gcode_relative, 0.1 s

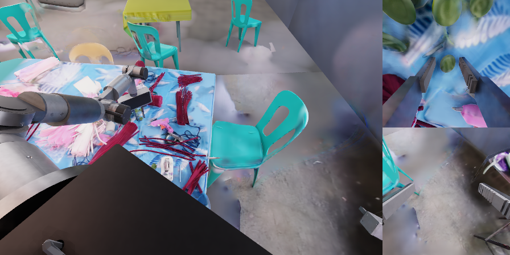R 651 -393 70, 73 0 -68, 0 -100 0, 92. L 543 688 12, 2 5 -100, 94 -35 0, 35. Base. Head 36 50. Camera 134 35 760, 52 38 -76, 58 -81 -1

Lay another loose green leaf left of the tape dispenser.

T2 G91 G1 X1.4 Y-0.2 Z1.3 A0.0 B0.0 C0.0 S27.6
